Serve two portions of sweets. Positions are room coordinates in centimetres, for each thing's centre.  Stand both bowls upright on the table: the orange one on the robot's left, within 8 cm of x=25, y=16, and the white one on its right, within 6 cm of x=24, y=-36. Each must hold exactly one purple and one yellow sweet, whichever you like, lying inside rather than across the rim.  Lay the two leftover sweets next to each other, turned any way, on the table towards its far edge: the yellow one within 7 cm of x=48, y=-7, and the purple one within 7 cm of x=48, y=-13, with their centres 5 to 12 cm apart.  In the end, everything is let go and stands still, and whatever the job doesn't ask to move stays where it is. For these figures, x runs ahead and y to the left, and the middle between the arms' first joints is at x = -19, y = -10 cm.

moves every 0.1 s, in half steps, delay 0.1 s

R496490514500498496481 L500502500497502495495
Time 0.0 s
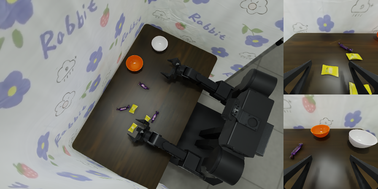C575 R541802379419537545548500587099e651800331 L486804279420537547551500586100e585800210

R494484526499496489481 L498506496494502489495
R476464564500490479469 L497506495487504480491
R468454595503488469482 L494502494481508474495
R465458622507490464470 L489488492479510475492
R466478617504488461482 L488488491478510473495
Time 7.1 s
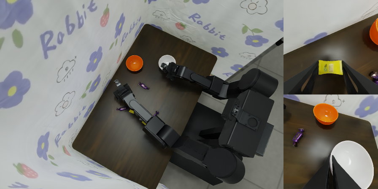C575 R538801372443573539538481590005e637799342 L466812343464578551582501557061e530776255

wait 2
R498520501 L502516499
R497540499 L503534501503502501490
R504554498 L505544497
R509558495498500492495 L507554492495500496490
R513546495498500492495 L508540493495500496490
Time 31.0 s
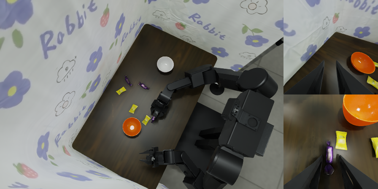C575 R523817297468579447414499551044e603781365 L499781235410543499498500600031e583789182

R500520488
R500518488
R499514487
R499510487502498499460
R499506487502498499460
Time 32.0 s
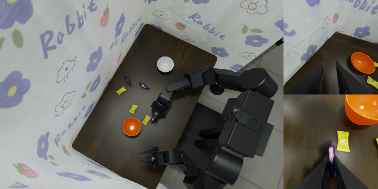C575 R523820295468579447414499551018e603782364 L499781235410543499498500600031e583789182

R501464502 L508490532500506504514
R506432536497516504490 L519498576503514501522
R507406567495534507490 L529514614505522493515
R519414597494546510490 L531530634505526484523
R528442605497550506490 L528544626502526478515
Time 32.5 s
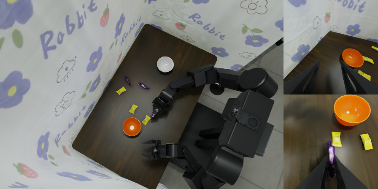C575 R524809302461578452423500563017e608782366 L503781249411545508509501600061e581792188

R531456602498550505490 L524558614499526473509
R524456601499552507490 L525564612496528468500
R524460601499552507490e580516497 L522568607493528467500
R527466599499552507490 L520570603492526468500e482520571
R526472597499554507490 L520576594491520471500e490518569
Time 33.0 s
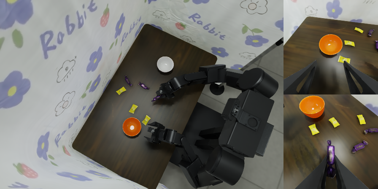C575 R529802327441577474460501592017e628786368 L510795274429566524533501594072e576797202

R526474600501554506490 L520578585493516470500
R526476600501554506490 L514560563493514479500
R526476600503554505490 L504538541496508489500
R527480599500552504490 L507520528499504494500
R525482598501552506490 L504508520
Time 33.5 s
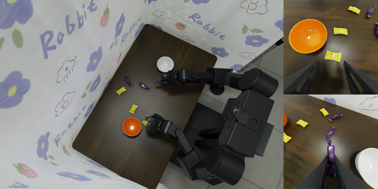C575 R535799352435575506509499600017e639790363 L513809287444579526544501590072e573799210

R525486603501554506490 L503498519
R523492599498552505490 L501498518
R522500602499546503490e503502496 L501496518e511506519
R524508601499542503490e502498504 L502498517e511506519
R517506580501530502490 L501498511
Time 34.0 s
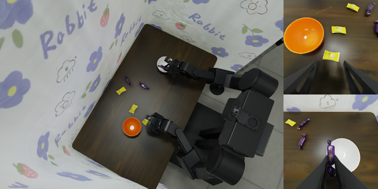C575 R541798376441574534550500587017e642791360 L514810289445579527545500589072e573799212

R512502559503520501490
R505496534503510501490 L496500500
R502492520
R498488513
R500488512
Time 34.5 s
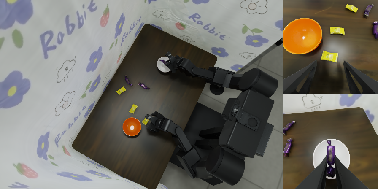C575 R544801384446574540560500580017e642791360 L513810289445579528545500590072e574800213

R500488512
R499488510
R497490506
R496490505
R496492502
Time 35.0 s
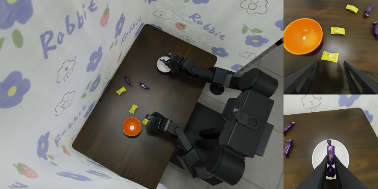C575 R544801385446574541560500580017e642791360 L513809289445579527544500590072e574800213

R498494501
hold
hold
R502518499494500494490 L494522501500500500510
R504540495488498486490 L486544503500502500510
R504550495488498486490 L487558501498502496506
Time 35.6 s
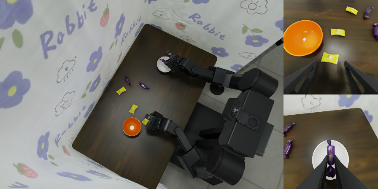C575 R544801385447575539560500580017e641791360 L512811290444578529545500589078e574800213

R505550497491500489490 L487556498
R503538494493500492490 L494542494
R503530494495498496490 L501532493
R502520492 L503522494
R504516491 L504522495
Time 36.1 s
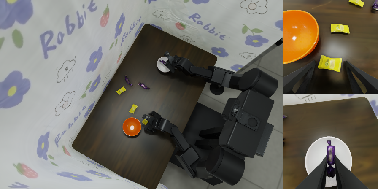C575 R544807386451579537560500580017e641791360 L509819291444578528545500589081e574800213

R504516491495500496514 L504518495
R504516491495500496510e503496510 L506518494
R502514492498498496509e505496509 L506516494500500496460
R499512489 L508516493499500494460
R504504503 L511516496497502495460
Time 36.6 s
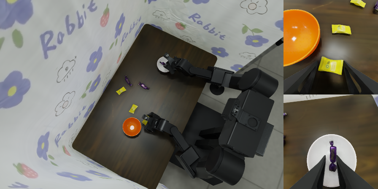C575 R544809384452580535560501580027e641791360 L508820291443577528544500590065e574800213

R506504503 L512516498498502496460
R504502503 L512516498498502496460
R503504501 L512516498497502495460
R501504497 L512516498497502495490
L512516498
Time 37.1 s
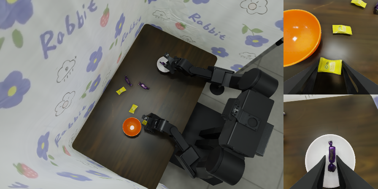C575 R544809384452580535560500580027e641791361 L508820291443577528544500590061e574800213

L512516498
L512516498
L512516498
L512516498
L512516498
L512514498
R500480500502500504500 L509490500500500500490
R500462500504500507500 L504464500502500504490
R474448469507488512500 L492424498503500505490
R449444437510478515500 L474386494508500510490
R428456412508464514500 L427384483510498515490
R419466403503454514500 L384400464507496517490
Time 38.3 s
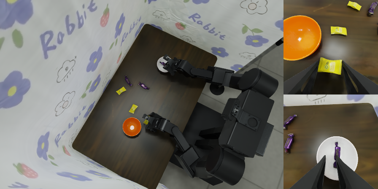C575 R540804378446577534552499586027e640790362 L509811291446579529545498589061e571799213

R424480403500452509506 L372444445501494513490
R428488412501452506506 L380476448500494512490
R429492416498452505516 L417504461498494505490
R433498420498452501512 L444510469497494504490
R434500422500452500518 L471502484
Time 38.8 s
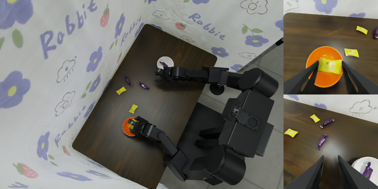C575 R523801354432574504505500600043e629787366 L486804283440574530543498590061e557794210

R432500423500452500512 L481492486
R432502423499452498513 L484484488
R432504423499452498507 L485484490499500507490
R431508421501454497500 L485482490
R431510421503454496500 L487484489
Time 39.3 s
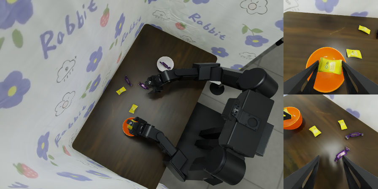C575 R510803337437574477465500594060e614781369 L485805283440574530543499590061e557794209

R429512413502452495500 L490486494
R428514414503454494500 L493490499
R428518419503460494500 L497494499
R433520420503466494500 L499496498
R450520443504478495500 L499496498
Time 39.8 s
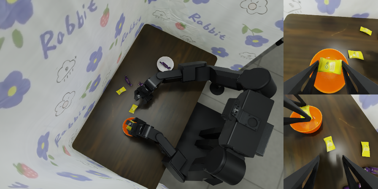C575 R495806317454577456431499572060e591772367 L483804282439574529543500590061e556794209

R465516462503486496500
R484508484504494498500
R489500492
R491490489
R492490486
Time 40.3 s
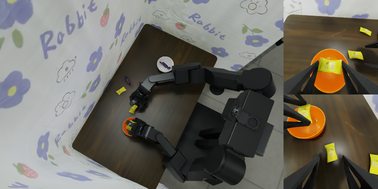C575 R491810312460579453425501567060e581767362 L483803282438573529543500590061e556793208

R492488486
R492490486
R493488488
R494492494
R497496499
hold
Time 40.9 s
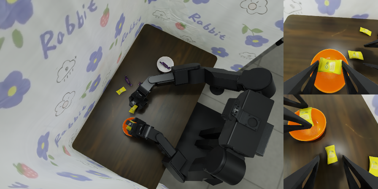C575 R490809311459579454425500566060e580767361 L483803282438573529543500590061e556793208

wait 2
R495520496500496500500
R491542491500494500500
R491556496500496496500 L500518500496500489490
R497556499502496495500 L501538502491500480490
R499542507 L494540501491498484490
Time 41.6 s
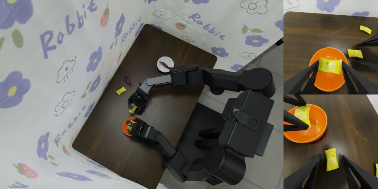C575 R488815308460578452422499562060e577766359 L484805281442576529543499590061e556793208

R499528507 L495540503493500488490
R500520504 L502534504495500491490
R502518504 L500524504
R501516502 L500514509
R503514501 L503510510
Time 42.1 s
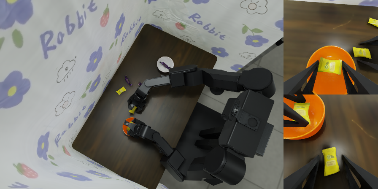C575 R487820309461579452421499562060e575765357 L483811280447581525542500591061e554793209

R503514501501502497460 L503506510499502498514
R505514502501502497460 L503506510499502498511
R506514503501502497460 L503506510499500498510
R507514505499502498466 L503506510
R507512505499502498466 L502504508
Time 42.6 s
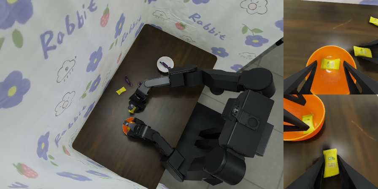C575 R487820308461578452421498562034e575764357 L483811281447581525543500591070e554793209

R506510506501500497466 L502502508
R506508506 L504502507
R506490506 L503500505
R506468506497502499490
R519432526493518504490
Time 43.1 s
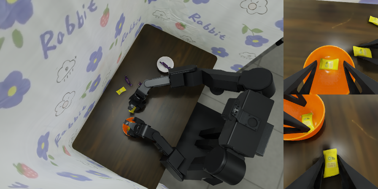C575 R487820308462580453421499562034e577765358 L483812282448582525543500590070e554793210

R537410555492534507490 Le492494490
R564426574493540508490 L500482500503500505500e491494489
R568438574494544510490 L497462499503502510500
R566444566492544511490 L507446528506508515500
R565450567494546510490 L521440566507516517500
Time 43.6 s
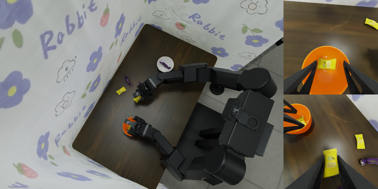C575 R497806325447578468448500586034e596776366 L484809284446580527543499590070e553793211

R564462574498548508490 L536456603509526513500
R566466573498550508490 L548474624511534508500
R566472573499550507490 L552494622505538502500
R565474572499550507490 L545504615502538499500
R565476576501550506490 L540512610498538496500
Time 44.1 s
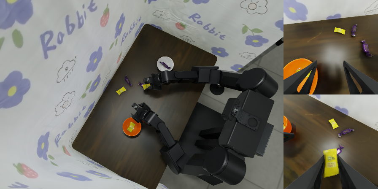C575 R511800345435576495493500600034e616785365 L493801309448573545566500576070e549793221

R565480576498550505490 L543516611497538495500
R567484580500550504490 L543522611494536494494
R566488582500550504490 L543526611493536495494
R570492585500550504490 L540530606493530495495
R573496590502550504490 L535534597492526493500
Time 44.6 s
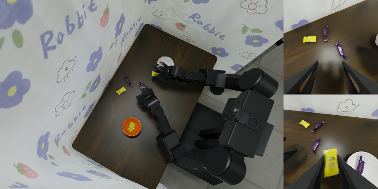C575 R526798365438574526539500592034e628790361 L504804337467576557587501549064e542789236

R571504587501544502490 L528532567493516492500
R568508586501540502490 L515526540494508497500
R553508567501528502490 L505518513
R539510545502518499490 L502512504
R523506521502508499490
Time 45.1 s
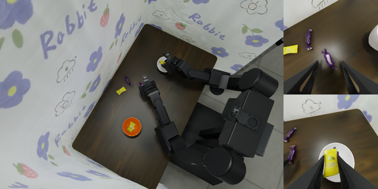C575 R540799384449573545568501574034e635792358 L509810349476579556592500539064e540786247

R514504513
R511504508
R509502509
R511502508
R511502508
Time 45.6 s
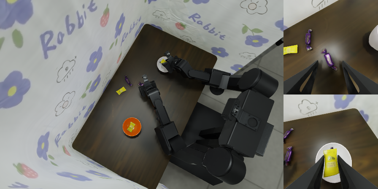C575 R541799385450573547569501573034e636792358 L509810349476579556592500539064e540786247

R507502505
hold
hold
hold
L495520503501488497492
L490538508501476497492
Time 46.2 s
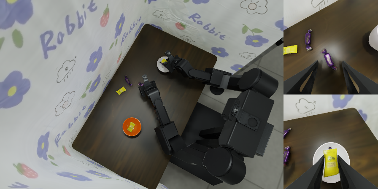C575 R542800386450573547569500572034e637792358 L508810349475578557591500540062e540786247

R500518500492500493490 L495552507497476499495
R500536500485500485490 L502556504498480496500
R498540505488502486490 L502552492495488496500
R496534509492502490490 L502540487495496496500e499502494
R490516508 L500526488e491498489
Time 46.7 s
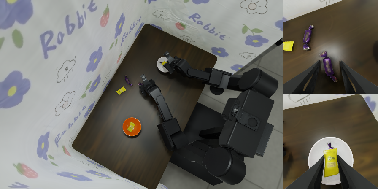C575 R544807385457580541569501572034e637792358 L507817353467578553584499554056e544787252

R489508506 L499524487
R488498502 L488522482
R489494501 L486522478
R488494500499500503514e492494511 L487518480496496500460
R488492500499500503511e492494511 L487514480496498500460
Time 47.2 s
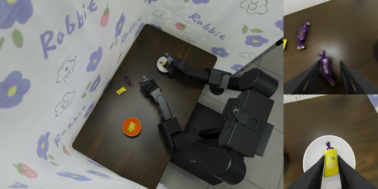C575 R544810386458582540570501572034e637792358 L508820354468578554585498553049e544787253

R489490504503498501510 L489514481496498502460
R488488502 L488512482496498502479
R489492501 L489512481496498502480
R495498498 L489510483498498501480
L491510484
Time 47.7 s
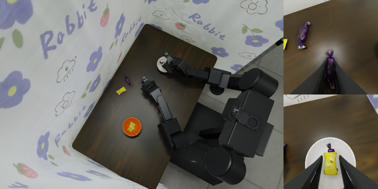C575 R543809386457581540569501572043e636792360 L508820353468578554585498553021e544787252

L491506489
L496506493
R500488500503500505500 L497486495
R500478500507500508500 L497466495
R510448492511500512500 L488432466504488503490
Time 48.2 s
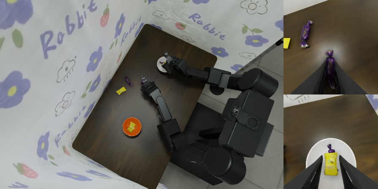C575 R542808386456580541569501572043e636792359 L507820351468580551584499554021e543787250

R518424483516500516500 L481406440510478506490e488504454
R535432465517498518500 L473402419514472508490e498512435
R555464447512496514500 L478426402511470508490
R553498448506496506507 L485450399511466503490
R538504465505498504507 L482458393509464504490
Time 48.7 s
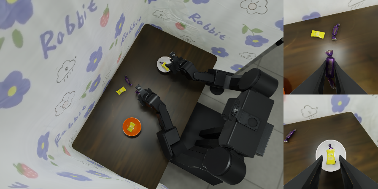C575 R548795381447569550570501572044e641793357 L499806330454578542568501573021e542789238

R517502486502500504505 L474464391508462507490
R512506489 L474468391507462505490
R510506492 L475480388506462503490
R509506491 L472484387507462505490
R510506492 L474494391507468505490
